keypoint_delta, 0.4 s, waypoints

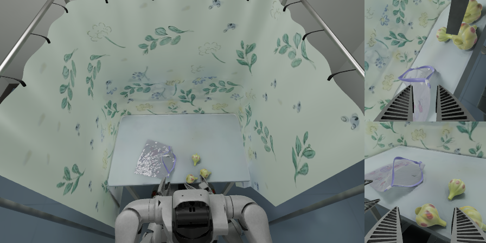R 81 1231 400, -38 55 74, 89 1 45, 101. L -88 1251 398, 15 25 96, 48 83 -29, 46. Camera 1321, 1 82 57, 100 -1 0

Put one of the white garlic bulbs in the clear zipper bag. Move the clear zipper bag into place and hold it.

R486551530506501503496500498 L505514536497497501501504498
